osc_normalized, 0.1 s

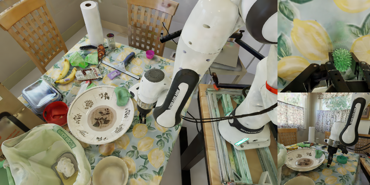R 444 -44 24, 14 0 -99, -4 100 -1, 33. Camera 423 351 812, 4 -58 -82, -100 -8 0

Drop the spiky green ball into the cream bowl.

[0.000, -0.003, 0.103, 0.000, 0.000, 0.000, 0.99]
